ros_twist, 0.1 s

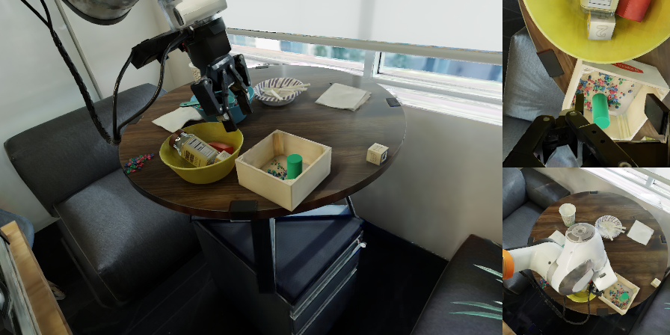R 530 -197 133, 8 -26 -96, 94 35 -2, 64. Camera 230 -574 386, 51 61 -61, 71 -70 -12

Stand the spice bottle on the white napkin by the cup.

twist: {linear: {x: -0.084, y: 0.221, z: 0.003}, angular: {x: -0.30, y: -0.12, z: -0.15}}
gripper: {position: 0.064}
